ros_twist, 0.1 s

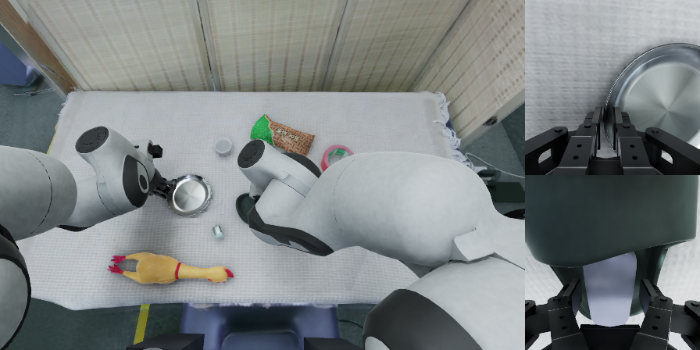R 442 -138 41, -6 -47 -88, 99 -11 -1, 52. L 474 279 27, 1 -14 -99, 8 -99 14, 9. Camera 194 -10 832, 40 0 -92, 3 -100 1

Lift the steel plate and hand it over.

right_twist: {linear: {x: -0.001, y: 0.003, z: 0.111}, angular: {x: 0.00, y: 0.00, z: 0.00}}
right_gripper: {position: 0.052}
left_twist: {linear: {x: -0.004, y: 0.001, z: 0.001}, angular: {x: -0.01, y: 0.02, z: -0.01}}
left_gripper: {position: 0.000}
